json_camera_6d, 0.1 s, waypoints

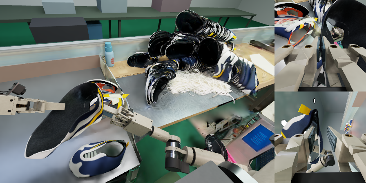R -121 66 468, -87 -44 -24, -47 56 68, 24. L -237 45 392, 59 14 79, 80 4 -60, 3. Base. Head -26 45. Camera 632, 9 -72 -69
{"right": {"position": [-0.121, 0.066, 0.468], "rotation": [0.168, -0.702, 0.692, -0.469, 0.560, 0.683], "gripper": 0.024}, "left": {"position": [-0.237, 0.045, 0.392], "rotation": [0.111, -0.990, 0.089, 0.797, 0.035, -0.602], "gripper": 0.003}, "base": [0.000, 0.000, 0.000], "head": [-0.450, 0.780]}

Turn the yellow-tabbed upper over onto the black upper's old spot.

{"right": {"position": [-0.121, 0.066, 0.469], "rotation": [0.172, -0.701, 0.693, -0.474, 0.558, 0.681], "gripper": 0.025}, "left": {"position": [-0.249, -0.004, 0.425], "rotation": [-0.114, -0.993, 0.023, 0.837, -0.108, -0.537], "gripper": 0.000}, "base": [0.000, 0.000, 0.000], "head": [-0.448, 0.778]}
